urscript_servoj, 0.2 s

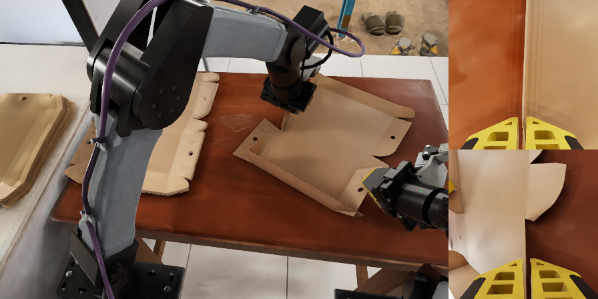R joints -15 54 9 -8 -36 35, 224 -190 31, 62 44 -65, -34 -60 -73, 1. L joints -35 124 91 -36 -2 -8, 409 -44 28, 32 -17 -93, -44 -90 1, 2. Camera -84 -4 542, 57 15 -81, 15 -99 -8
servoj([-0.2631, 0.9496, 0.1593, -0.1367, -0.6251, 0.6095]) # right
rq_move(251) # right
servoj([-0.6040, 2.1699, 1.5959, -0.6316, -0.0409, -0.1452]) # left
rq_move(250) # left

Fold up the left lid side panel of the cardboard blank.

rq_move(255) # right
servoj([-0.6038, 2.1805, 1.6030, -0.6336, -0.0364, -0.1440]) # left
rq_move(141) # left
